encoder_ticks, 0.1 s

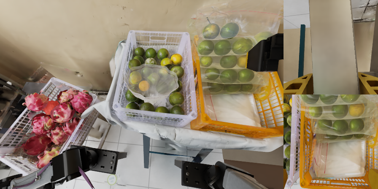R joints -12 77 98 -84 -7 -12, 277 -269 990, 47 2 -88, 3 -100 -1, 93. L joints 119 195 106 -44 41 -38, -5 464 343, 82 -13 -56, 14 99 -3, 43. Camera 58 -5 1238, 40 12 -91, 13 -99 -7
1913,2926,3166,1098,1968,1910,93,3403,4263,3257,1551,2512,1615,43

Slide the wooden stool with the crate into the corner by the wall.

1913,2926,3166,1098,1968,1910,93,3369,4285,3211,1613,2604,1595,0
